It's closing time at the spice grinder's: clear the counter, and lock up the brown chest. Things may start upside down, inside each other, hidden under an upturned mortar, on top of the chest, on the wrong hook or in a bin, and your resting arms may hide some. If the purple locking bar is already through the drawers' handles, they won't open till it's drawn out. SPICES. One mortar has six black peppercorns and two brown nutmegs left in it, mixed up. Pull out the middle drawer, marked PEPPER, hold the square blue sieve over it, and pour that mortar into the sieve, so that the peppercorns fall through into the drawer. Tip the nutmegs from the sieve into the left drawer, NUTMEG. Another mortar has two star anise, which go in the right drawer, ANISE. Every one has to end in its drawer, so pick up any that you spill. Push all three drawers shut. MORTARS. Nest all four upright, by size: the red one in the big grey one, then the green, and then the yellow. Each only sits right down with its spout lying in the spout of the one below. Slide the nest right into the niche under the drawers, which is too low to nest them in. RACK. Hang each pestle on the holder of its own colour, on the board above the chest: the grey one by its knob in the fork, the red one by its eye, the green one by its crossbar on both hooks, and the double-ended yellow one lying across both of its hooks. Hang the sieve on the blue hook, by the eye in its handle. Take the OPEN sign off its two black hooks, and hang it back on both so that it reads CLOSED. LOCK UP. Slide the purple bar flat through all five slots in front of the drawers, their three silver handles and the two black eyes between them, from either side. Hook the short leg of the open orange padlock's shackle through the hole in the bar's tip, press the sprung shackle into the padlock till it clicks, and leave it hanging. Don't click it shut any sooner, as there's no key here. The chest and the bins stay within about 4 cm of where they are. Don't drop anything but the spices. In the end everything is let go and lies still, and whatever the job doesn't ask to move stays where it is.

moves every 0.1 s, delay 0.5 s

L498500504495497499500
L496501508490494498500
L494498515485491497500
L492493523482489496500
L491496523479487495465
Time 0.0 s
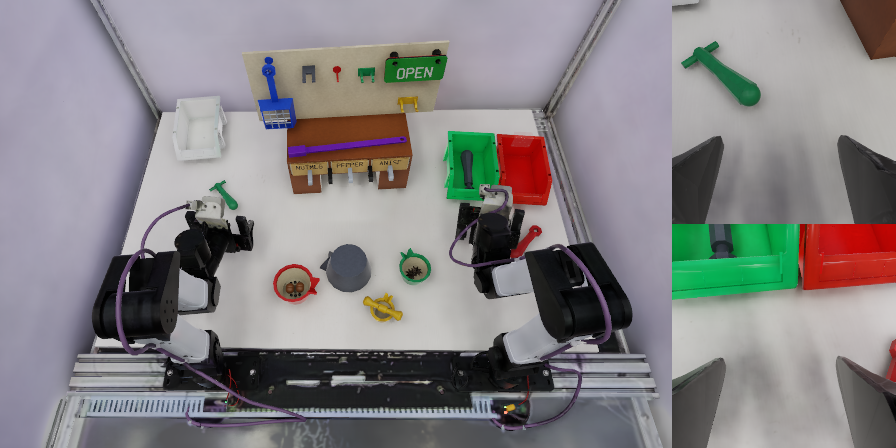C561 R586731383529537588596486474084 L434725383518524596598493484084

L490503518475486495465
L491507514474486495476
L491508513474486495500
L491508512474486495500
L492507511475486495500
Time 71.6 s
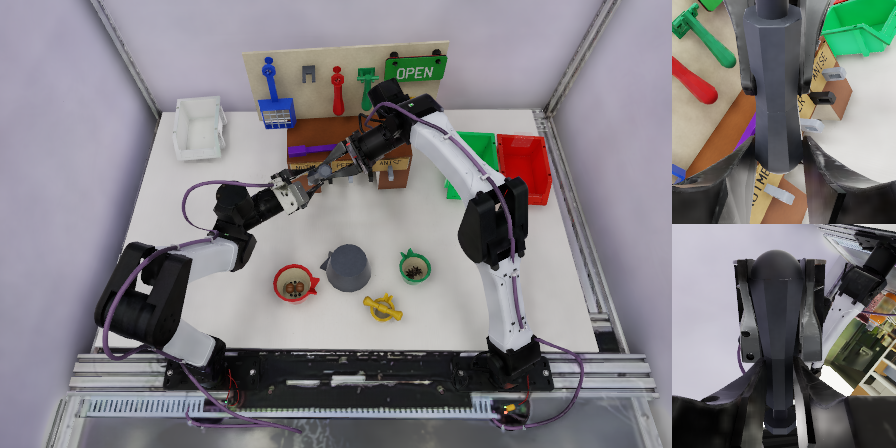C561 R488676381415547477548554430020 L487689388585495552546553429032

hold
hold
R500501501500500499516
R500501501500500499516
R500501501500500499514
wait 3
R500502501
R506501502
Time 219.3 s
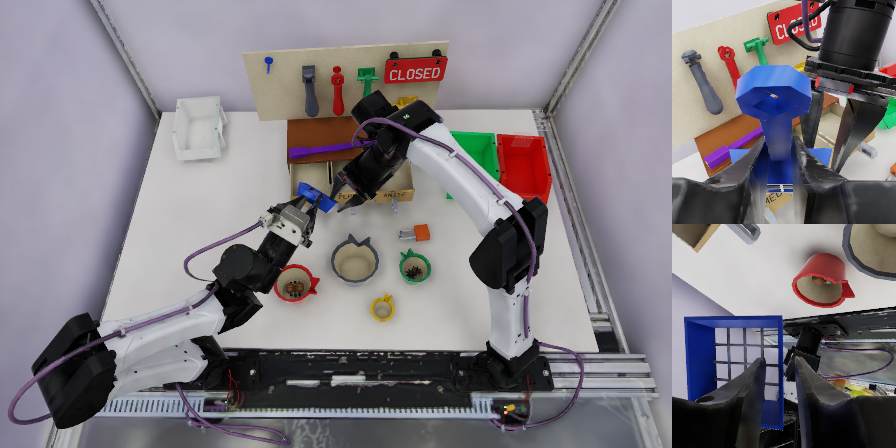C561 R496685368454589500567535435023 L488668364554473580584522451015

hold
R500501500499500500477
R500501500499500500477
R500501500499500500487
hold
hold
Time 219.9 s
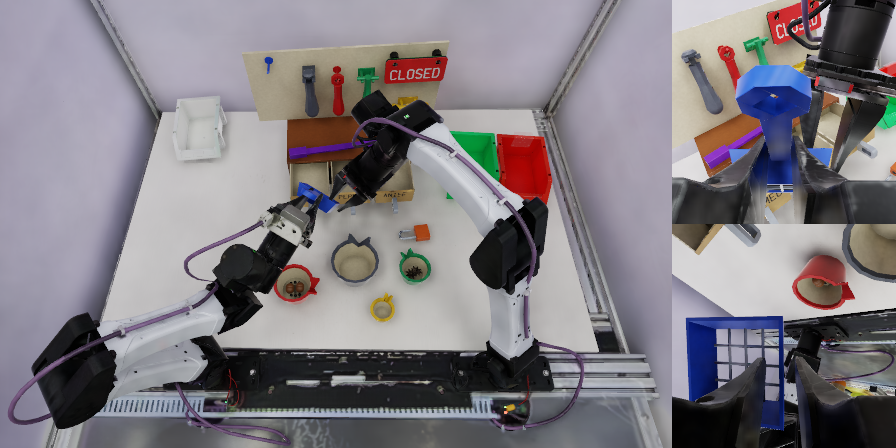C561 R496685369454589500567535435023 L488668364554473580584522451015

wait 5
L500500500500500500516
L500500500500500500516
L500500500500500500515
hold
hold
hold
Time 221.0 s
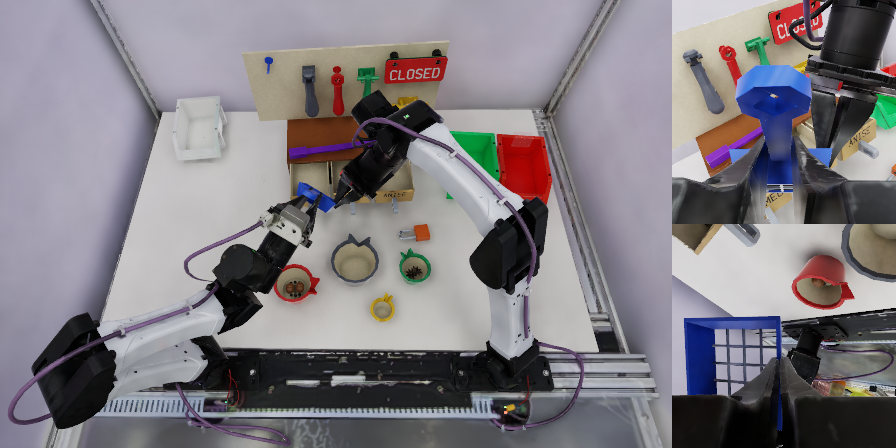C561 R496685369454589500567535435003 L488668364553473580585522451015

hold
L496502494
L492504488
L489506484
L488514485
L489522487497499504500
L489525487497499505500
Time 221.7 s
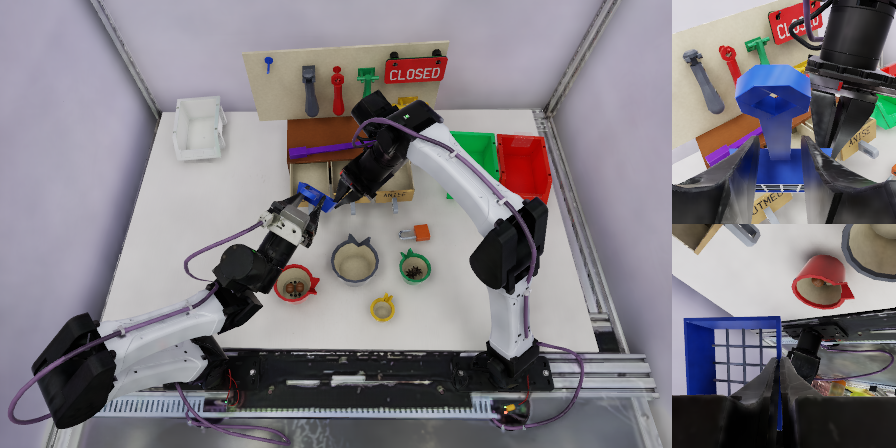C561 R496685369454589500567535435003 L488668364553473580585522451029

R512500510502499500498 L494524491498500507500
R523500520503498499498 L499521496499502508500
R532501527504496498498 L504519501500503510500
R529502524505496498498 L505521503499503510500
R530503520505493498498 L507520502500505510500
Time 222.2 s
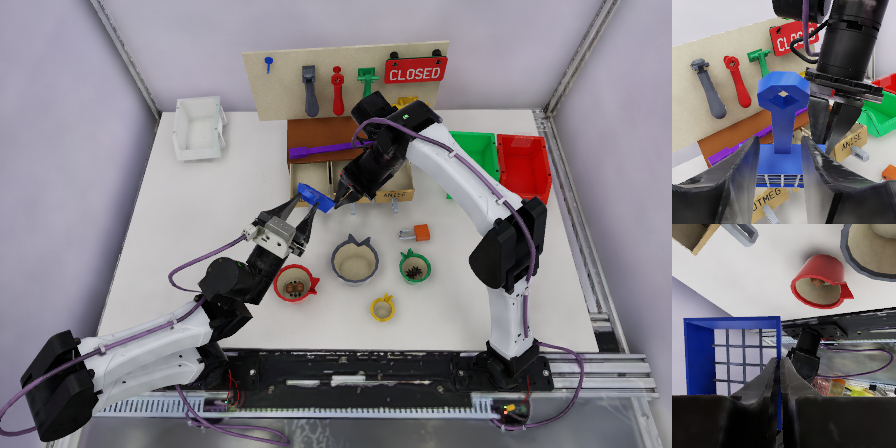C561 R496685368455589499567534434003 L485665357554468578584519450029

R530503517505492497498 L508519503501506511500
R534502522506491497498 L510518502502507511500
R527502518505492498498 L509518501501506510500
R532503518505492497498 L510517500502508511500
R533503516506490497498 L511515501503509512500
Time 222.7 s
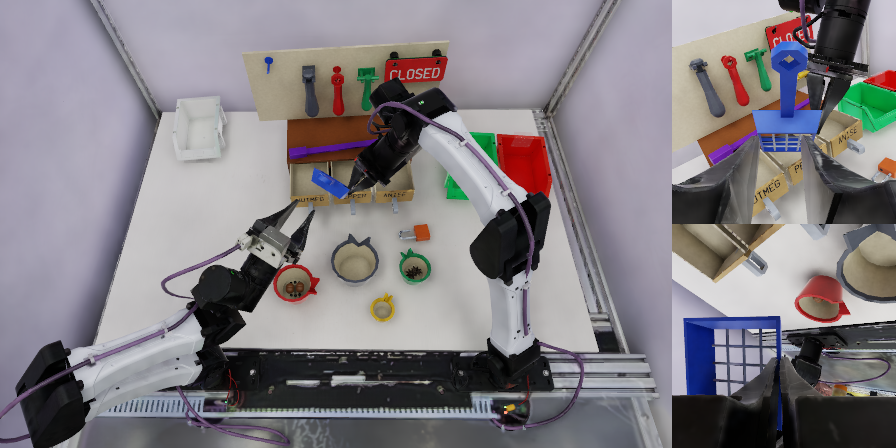C561 R504685377455589502566535434003 L484665354556468576583521448029

R536502519507489497498 L512515502504511513500
R527502512506490497498 L511514501503509511500
R531502511507489496498 L515512499505513513500
R532502508508487495498 L518509498508516514500
R528501503510485494498 L521508500510519517500
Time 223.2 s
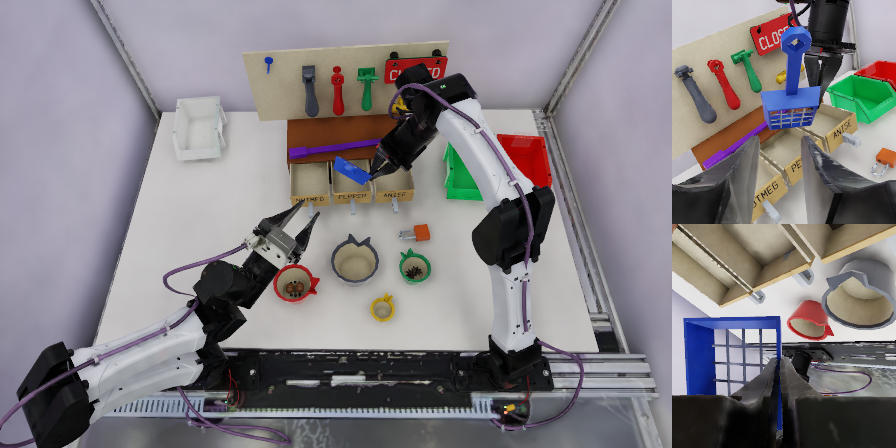C561 R515686386456590505570537439003 L486667355563470572577529444029

R522502497511484493498 L524506499511521518500
R513505488511485492498 L525503496512523518500
R506504480511485492498 L525502494512524518500
R498498476514486493498 L524506494512524518500
R488491475517485494498 L523505494512524518500
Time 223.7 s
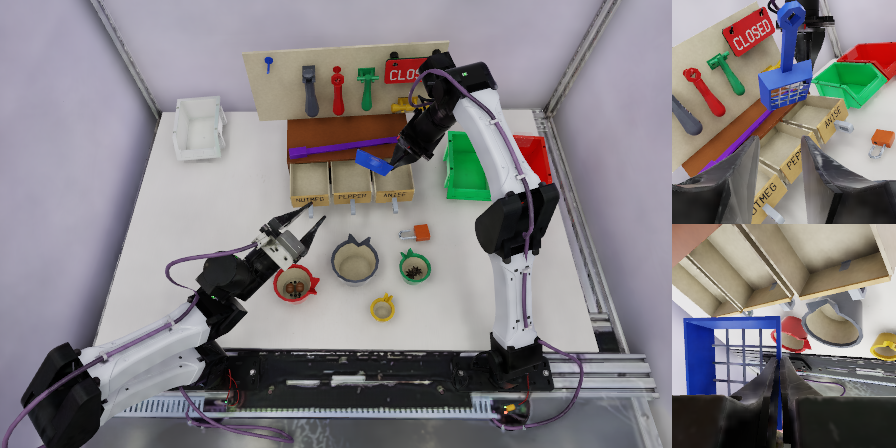C561 R526686392458590508576540448003 L489672356575477562565541436029

R482494475516485495498 L521508495511523517500
R482498480514487495498 L518510495510521516500
R489502489511490496498 L513509496507516513500
R493505494509492495498 L510510496506514512500
R495505495509493495498 L508509497505512510500
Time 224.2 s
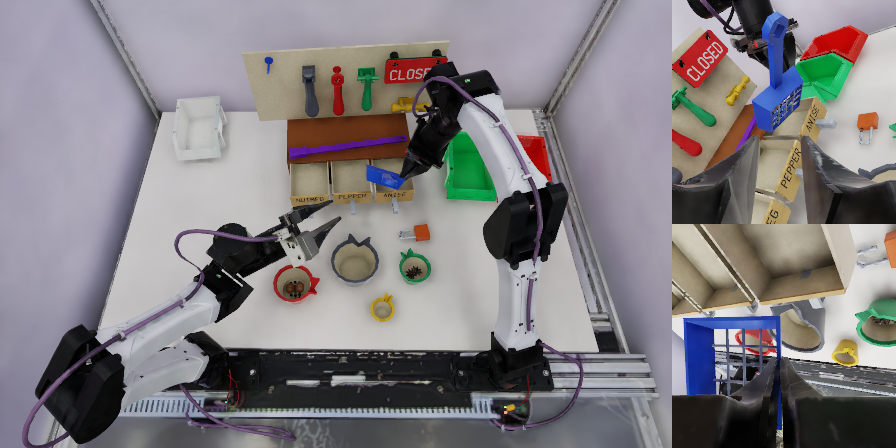C561 R530690387463593506584536461003 L498674357591489540538559429029

R496503494508493496498 L506508499504510509500
R495502494507493496498 L505509500503509508500
R497500496507493497498 L504509501502508508500
R497500497507494497498 L504508501502508507500
R498503497507493497498 L504508502502508507500
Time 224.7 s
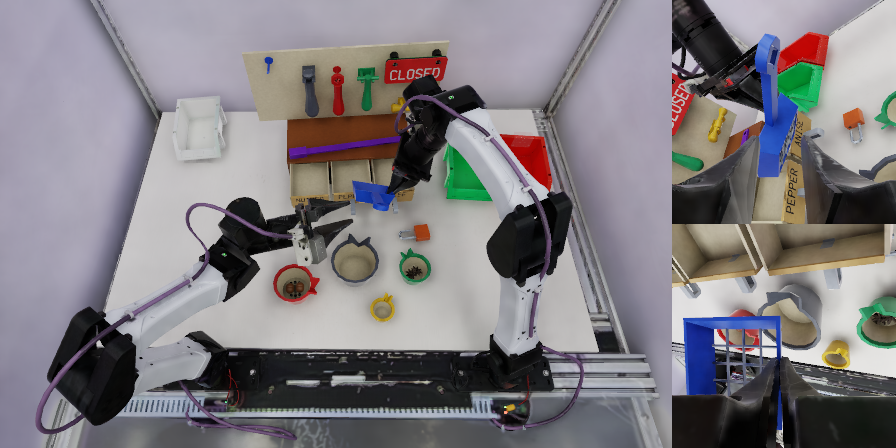C561 R524691380465593509589536473003 L504675356598499520515570430029

R498505498506493496498 L504508501502508507500
R499505498505493496498 L503508501502507506500
R500503499505495497498 L501507500501505505500
R500502499505496497498 L499507500500503503500
R500502500505496498498 L498505501499502502500
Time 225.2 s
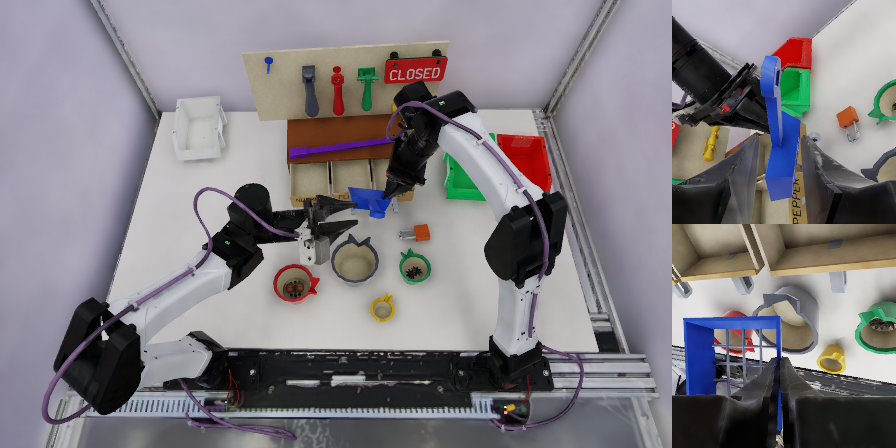C561 R522694378467594509591534478003 L507676355599507510502575433029

R500502499504496498498 L498504501
R500502499504496498498 L498504501
R501502498504496498498 L499503502
R501501498504497498498
R501499499503498499498
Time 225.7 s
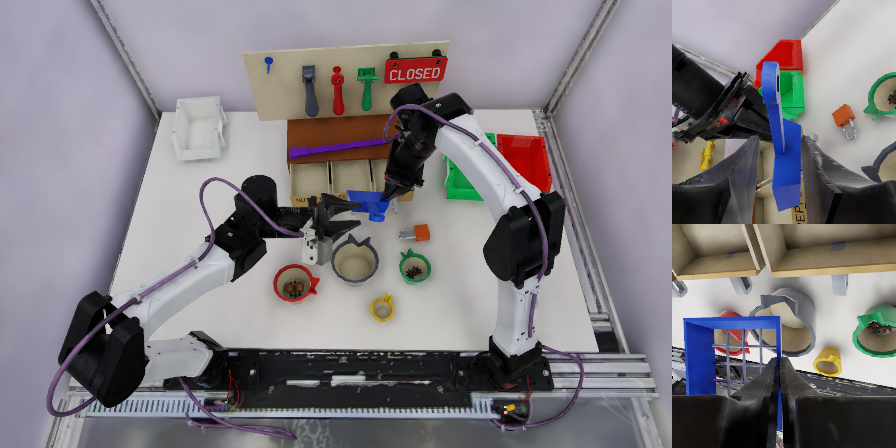C561 R521695378468594509593533482003 L508677355599512504494577436029

R501494500503499500498
R501492501
R500494500
R500497500
hold
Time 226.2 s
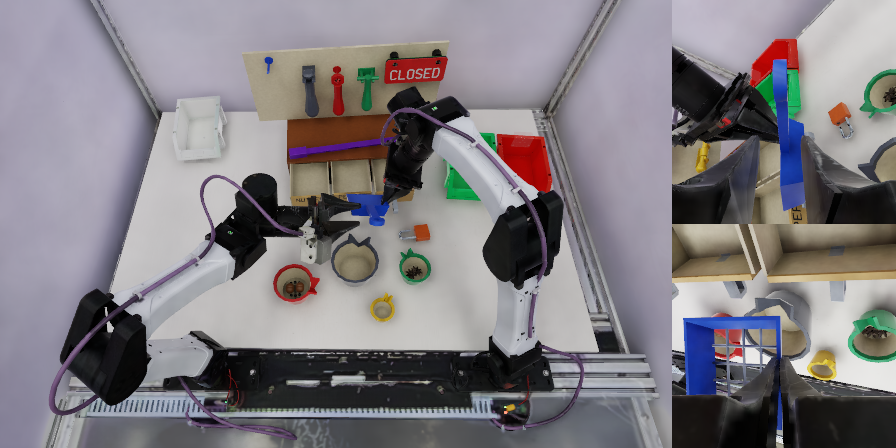C561 R521697377470595509594531485003 L508678356599513503492576435029

hold
hold
L507501501
L514502501
L515502501500499499500
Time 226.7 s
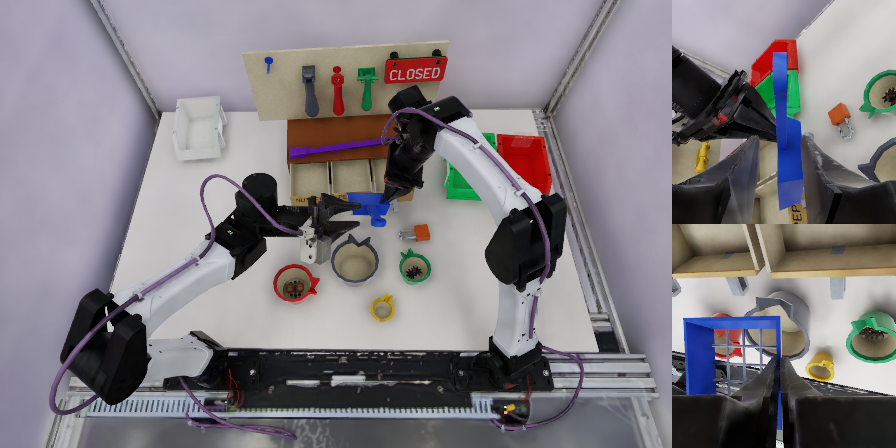C561 R521696377470595511594532486003 L508678356599513502492576435029

L516501501
L515498501501498498500
L515497501501498498500
L511497502
L511496502
L511495502
L513496501
L513497500
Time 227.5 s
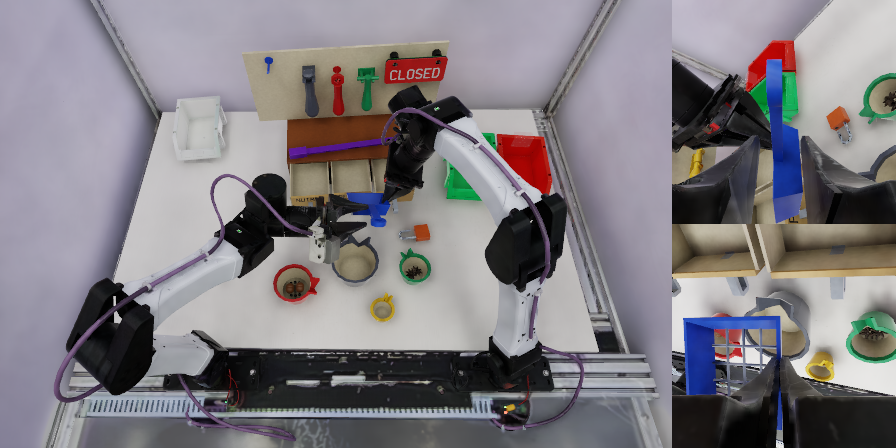C561 R521696377470595511594532486003 L512680356599514502491575435029

L510497500
L507496500
L505496500
L504496500
L504496500
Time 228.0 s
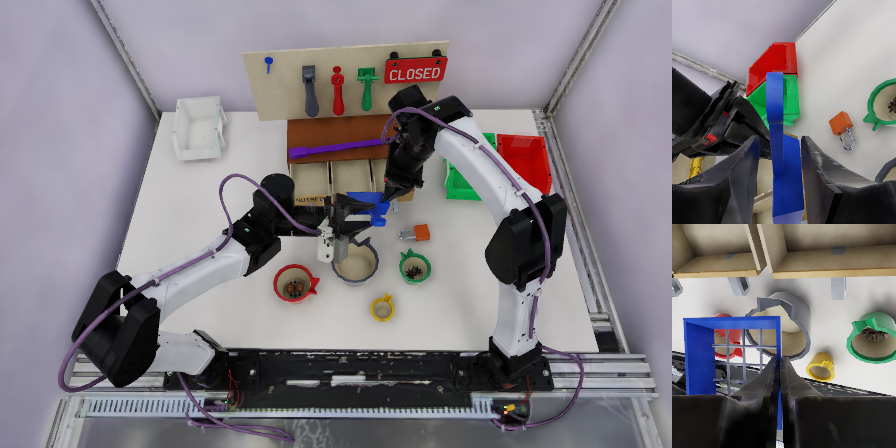C561 R521695378470595512594532487003 L515680357599514502491575435029

L504496499
L504497499
L503498500
hold
hold
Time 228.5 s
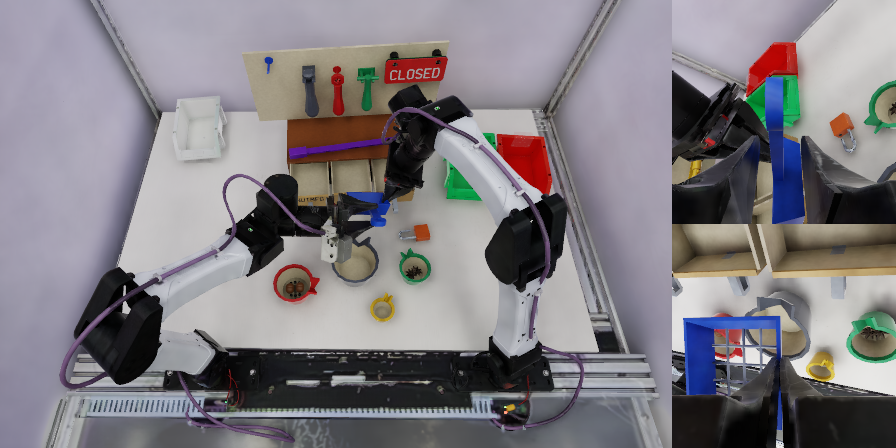C561 R521695377470595512594532486003 L516680357599513503492575435029

hold
hold
hold
L500500499500500500470
L500500499500500500470
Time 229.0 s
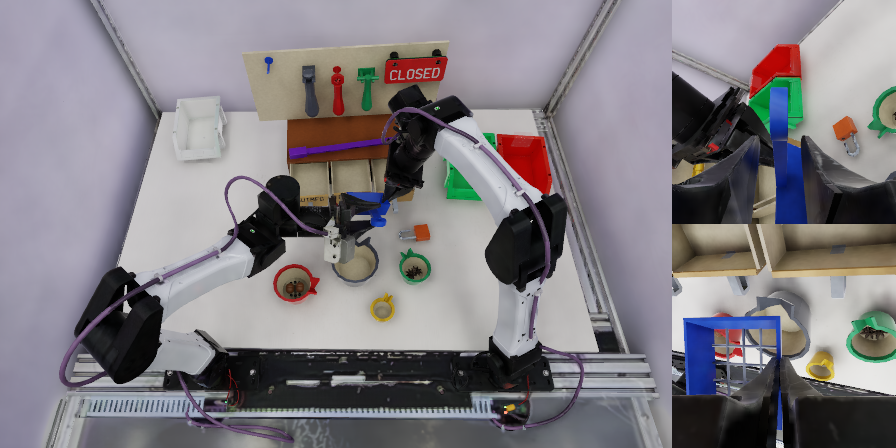C561 R521695377470595512594532486003 L517679357599512504493576435029

L500500500500500500482
L499500500500500500492
L499500500500500500492
L499500500500500500492
hold
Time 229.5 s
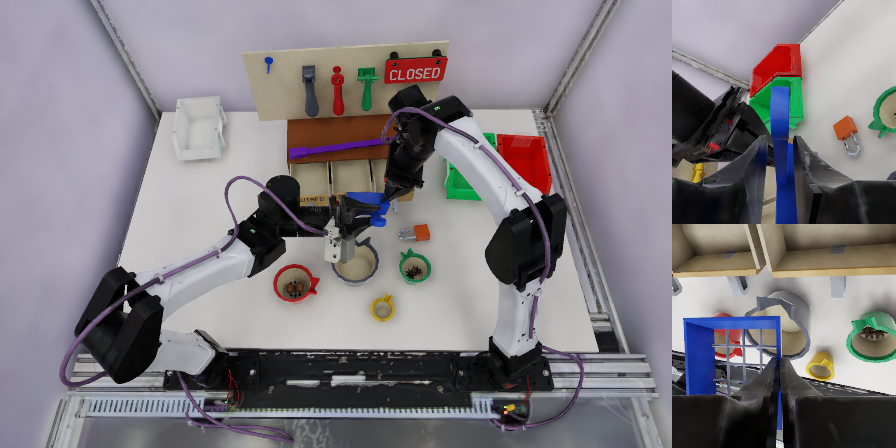C561 R521695377470595511594532486003 L517679357599512504493576435013

hold
hold
hold
R499500501500500500516
R500500501500500500516
R500500501501500500514
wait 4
R503493499
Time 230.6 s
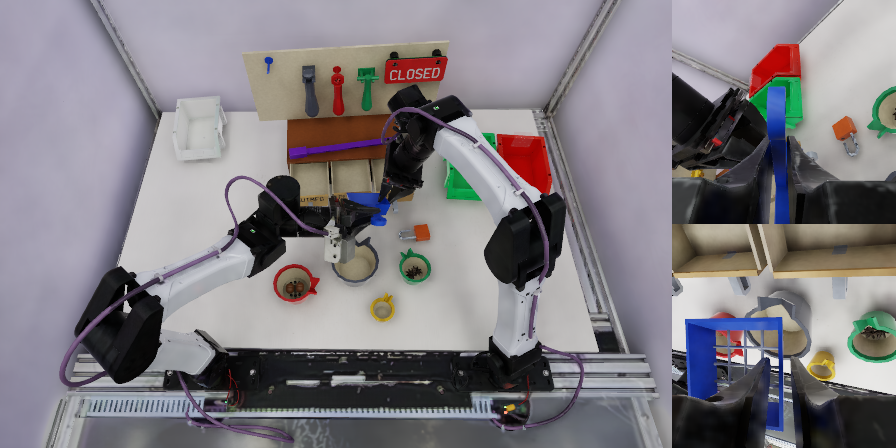C561 R521696377469595511594532486017 L517680357599512504493576435009

R506486498
R508481497
R509476496
R511475495 L500497497498494504492
R512476493 L500495495496488508492
R511483486 L497491492495482511492
R510491479 L493487491494478513492
R508498468498498499500 L483488491494475515492
R507498459499497499500 L474492490493473517492
R503496460502497501519 L465492490496476517492
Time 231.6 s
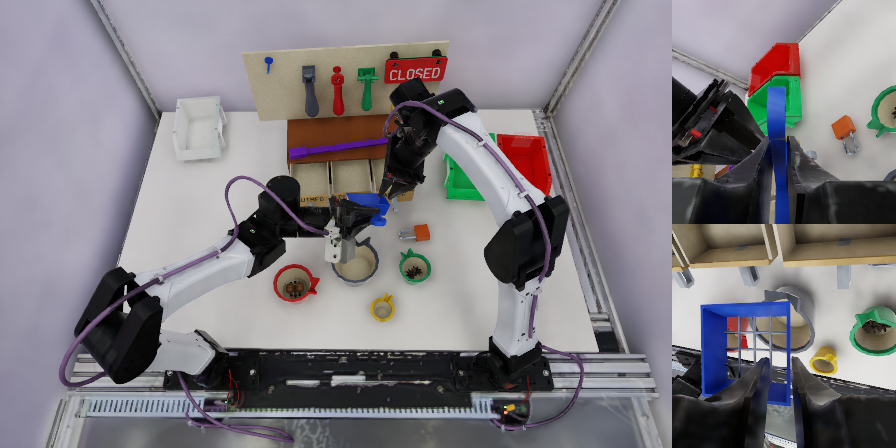C561 R521690377468594513593533487017 L517680356599514506493575434009

R497496463504496502519 L458490491499480516492
R495498468504497502513 L456489494502484514492
R494502466504497502500 L460487503508492511492
R493505462504497501500 L466485510513499507492
R494505467504498501500 L476488513513503505492
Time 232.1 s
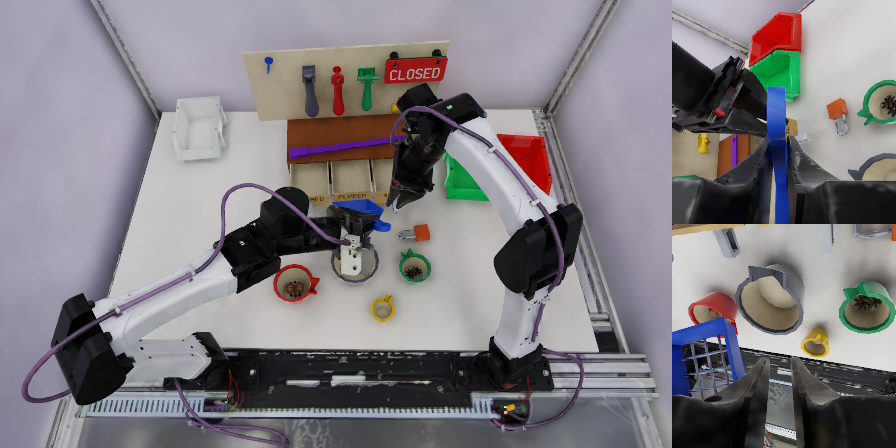C561 R525689369470595509594531486020 L515671348594526524497572431009

R492504467505498501500 L486488517513506502492
R491505468506498501500 L496487516513511500492
R491509466506497500500 L501486516513513499492
R488510463507497500500 L506483522515515496492
R486510465508497501500 L511480524517517494492
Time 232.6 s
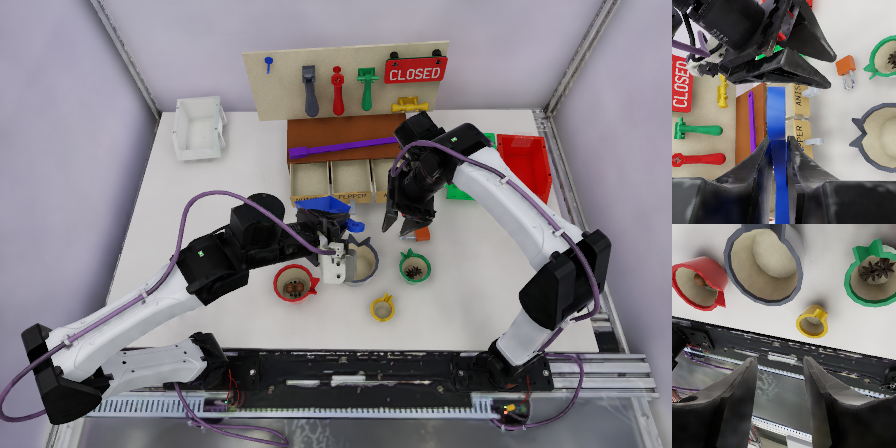C561 R523690354468594509594532494036 L502664347587533538499577436009

R487510470508498500500 L512478524517517493492
R484512471509497500500 L515475527518518491492
R482513473510497500500 L518473530520519490492
R485512479509499500500 L516473526518517490492
R481512481511498500500 L516474525518516491492
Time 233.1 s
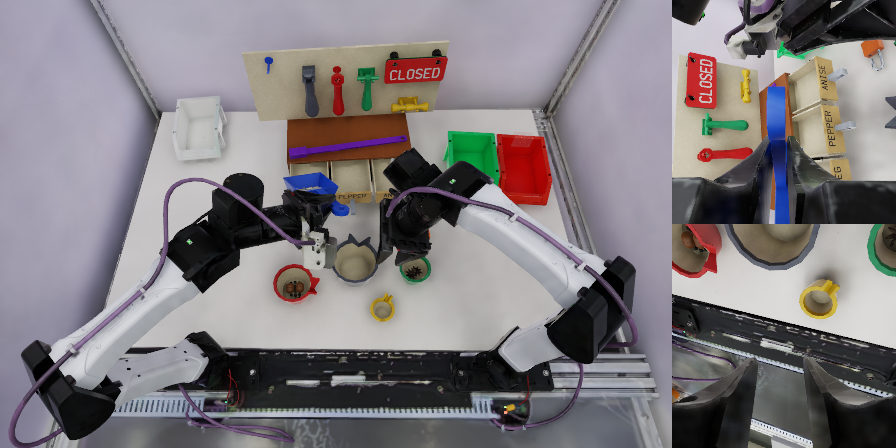C561 R520692340467594510594533502036 L497663354588531536494583444009

R478512483513498500500 L515474522517515491492
R480511486512498499500 L512475517516512492492
R476513488513497499500 L510480517514510493492
R472516492515496498500 L509483515512509494492
R472519493515496497500 L508484515511508494492
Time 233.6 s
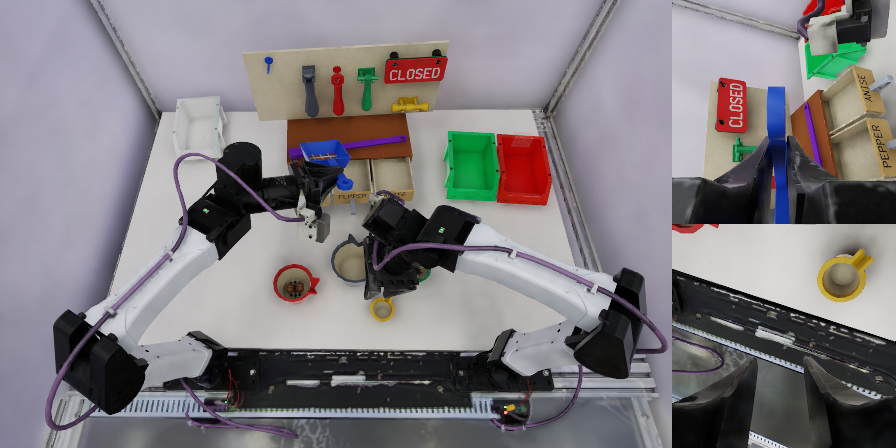C561 R514697324466593515593532515036 L501661368595519524492590458009

R467522496517494496500 L507486517510507495492
R464519503519494496500 L506489516509507495492
R469514507518495498500 L505489513508506496492
R463509511519493498500 L505490514508505496492
R457502516522490500500 L505491514507505496492
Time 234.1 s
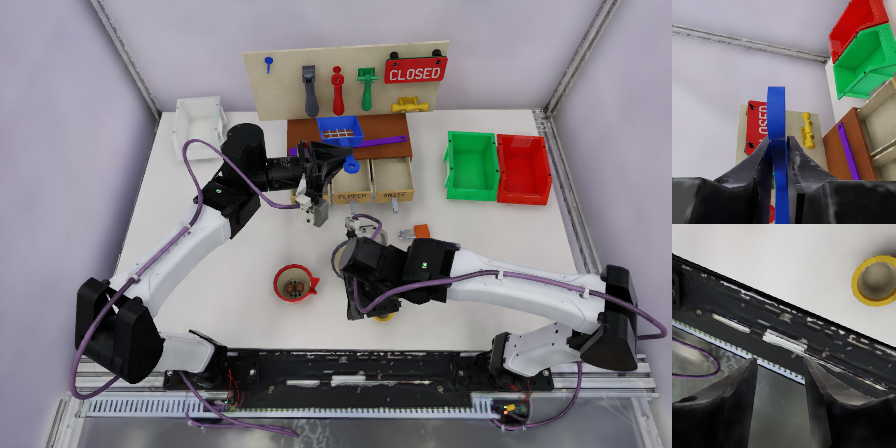C561 R504701314464590523591529529036 L505656376599509514495595470009

R461497517519491500500 L504491513506504497492
R460500520520489499500 L502494510504503498492
R460500524521489498500 L500496505502502499492
R464498522520490498500 L499496503
R461498524521489498500 L499497504
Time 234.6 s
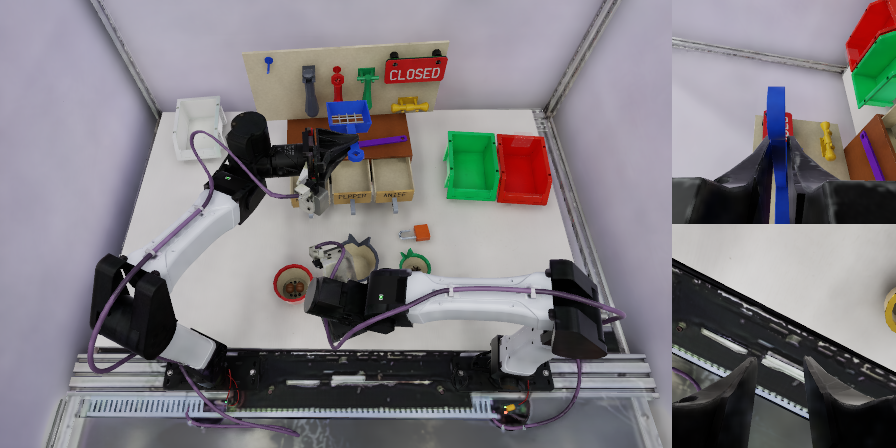C561 R496710311468589531589518541036 L507655381600505509498597476009

R462498527521488497500 L499498505
R468495525518491498500 L499499505
R469495526517491498500 L499501503
R472494528517492498500 L500502501
R470493531517492498500
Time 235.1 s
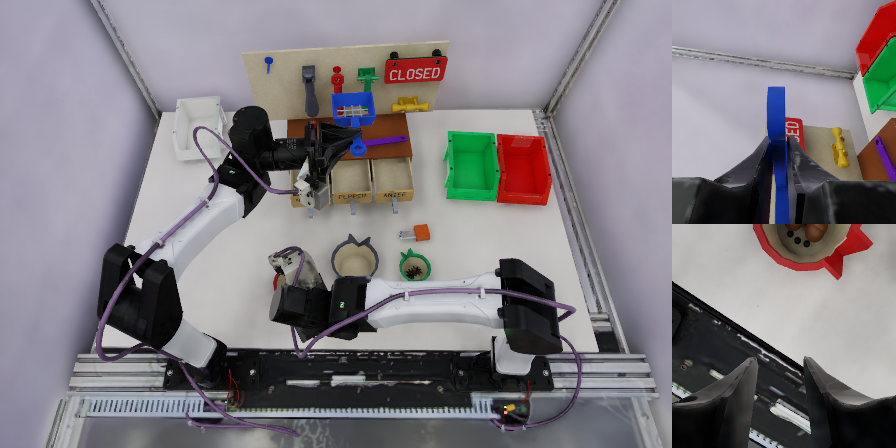C561 R482713316465583543584507554036 L509653383600502505499598481009

R471494532517493498500
R479494526514495498500
R483493526513497499500
R485492525512498499500
R484491525511498500500
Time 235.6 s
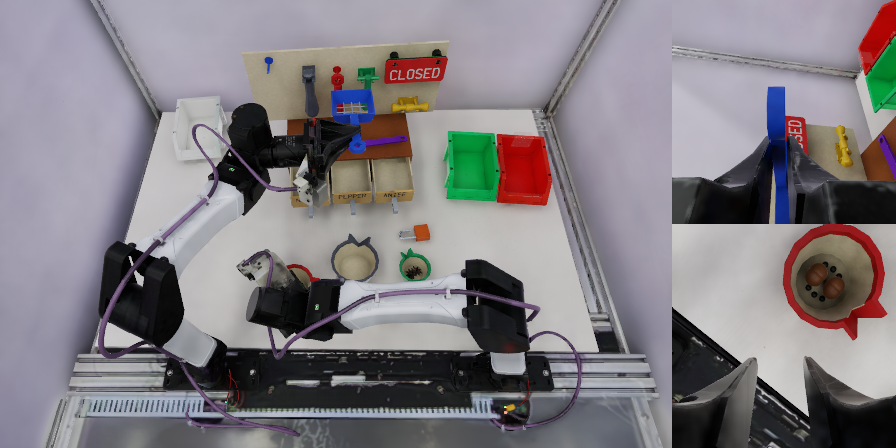C561 R470715322461577550574494567036 L508652384600501505500598482009

R486493523509499500500
R491496519508500500500
R495499516507501501500
R497501514506502501500
R498504513505502501500
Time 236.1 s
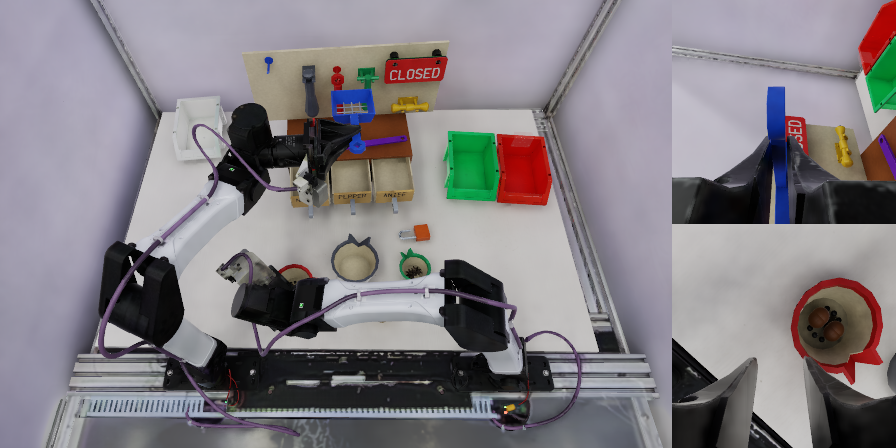C561 R463716327459573555568485572036 L508652384600501505500598482009

R501509513504503500500
R503510512504503499500
R504510512504503498500
R504509510504502498500
R504508510504502498500
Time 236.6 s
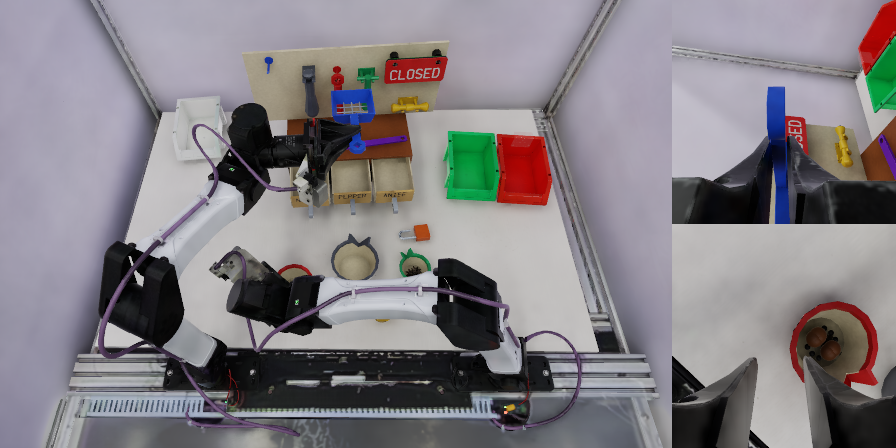C561 R460716330457570556566483573036 L508652384600501505500598482009

R505508510504502497500
R505508510504503497500
R505507509503502498500
R504505507502502498500
R502502504
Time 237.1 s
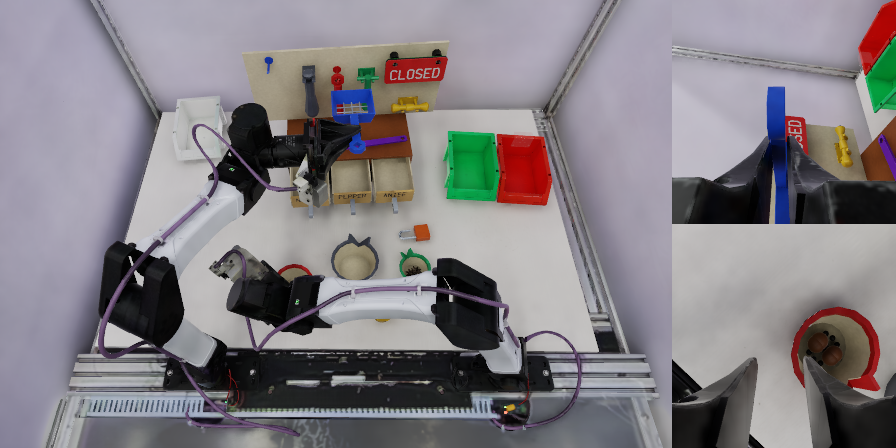C561 R460716330456569557567483573036 L508652384600501505500598482009

R499498502
R498498499
R498497499
R498497499
R498497499
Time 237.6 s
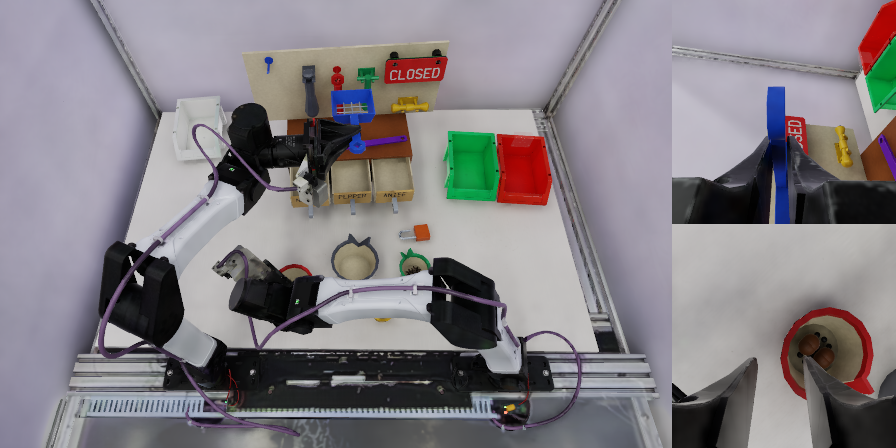C561 R461719333458569559568480571036 L508652384600501505500598482009

R498497499
R498497499
R498497499
R498497499
R498497500
R499497500
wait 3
R502508501
R503514503
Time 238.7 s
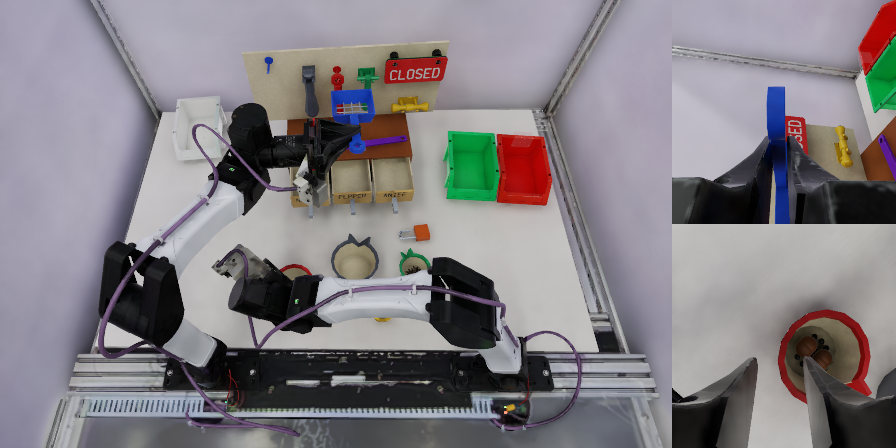C561 R461718333459568560568479570036 L508652384600501505500598482009

R503515503500500499500
R504520503
R506524503
R507526502
R506522502
R504519502
R504518502
R505520502
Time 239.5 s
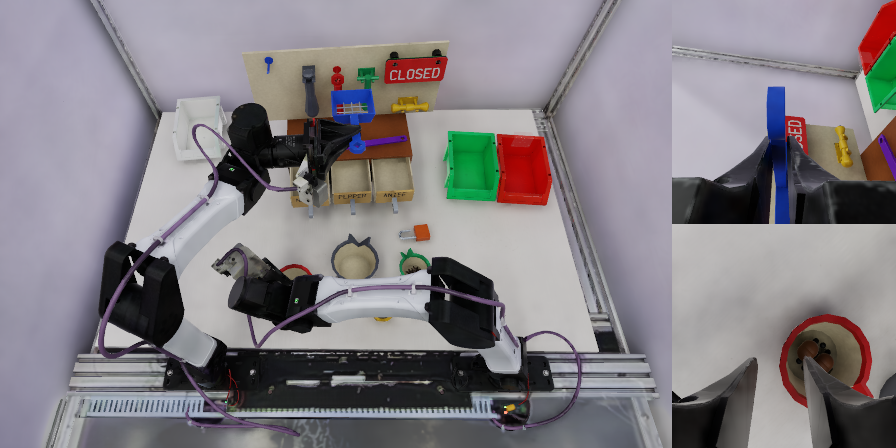C561 R460718334458568560568480570036 L508652384600501505500598482009

R506523501
R506520501
R505517500
R505513500
R505512500
